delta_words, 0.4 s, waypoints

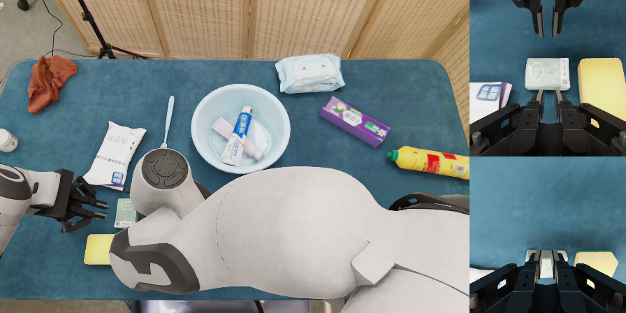R -212 759 160, -33 94 1, -1 0 -100, 14. L -326 762 160, 50 86 -1, -1 -1 -100, 15. Camera 826, 0 93 37, 100 0 0

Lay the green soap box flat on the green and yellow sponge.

R left 9 down 22 away 4 tipaway 0 L left 2 down 20 away 4 tipaway 0 close 1
